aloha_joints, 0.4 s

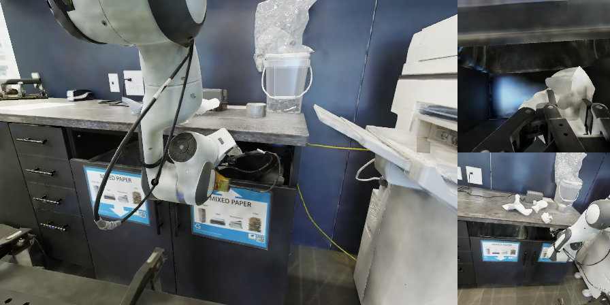R joints -4 77 0 -91 -1 235 3, 768 -48 -134, 91 -5 -40, 8 100 5, 28. Camera 6 -239 150, 93 21 -31, 23 -97 1
[-0.069, 1.339, 0.000, -1.580, -0.009, 4.094, 0.044, 0.31]

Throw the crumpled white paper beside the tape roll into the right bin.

[-0.048, 1.458, -0.016, -1.379, 0.017, 4.072, 0.004, 0.88]
